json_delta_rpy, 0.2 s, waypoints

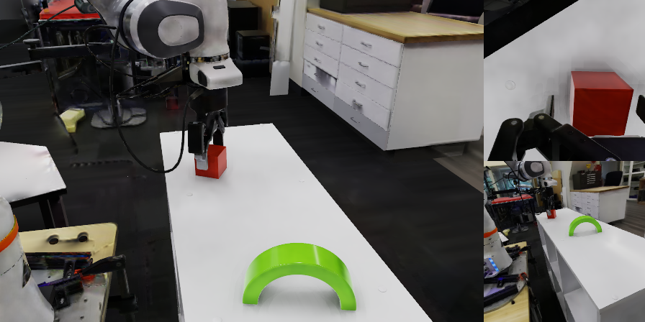R 356 227 30, 0 0 -100, 47 88 0, 89. Camera 282 -507 401, 16 88 -45, 98 -19 0

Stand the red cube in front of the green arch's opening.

{"arm": {"position": {"x": 0.0, "y": -0.1, "z": -0.1}, "grip": 0.55}}
